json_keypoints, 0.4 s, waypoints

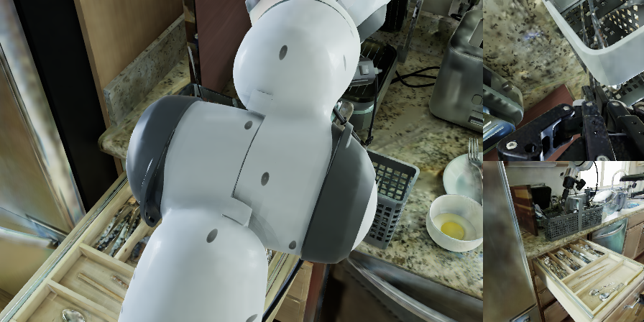R 723 41 192, 4 51 -86, -69 63 34, 7. Camera -69 -119 871, 65 18 -74, 26 -97 0
{"arm": {"points": [718.8, -19.3, 295.6, 732.9, 32.6, 187.5, 713.9, 50.0, 196.8]}}

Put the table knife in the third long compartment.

{"arm": {"points": [734.8, -19.0, 348.5, 749.9, 35.0, 241.9, 735.5, 47.9, 248.4]}}
